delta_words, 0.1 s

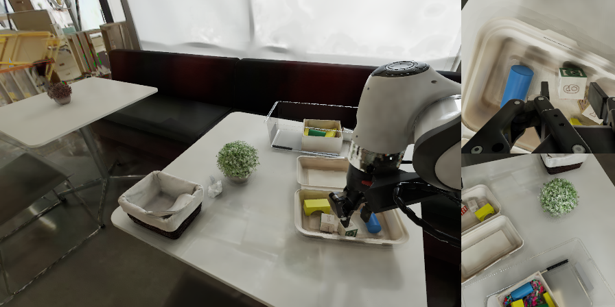R 248 465 387, 2 100 3, -98 2 -20, 47. Camera 523, -4 56 83, 100 8 0

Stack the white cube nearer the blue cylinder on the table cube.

R left 4 down 4 away 2 tipleft 1 open 1
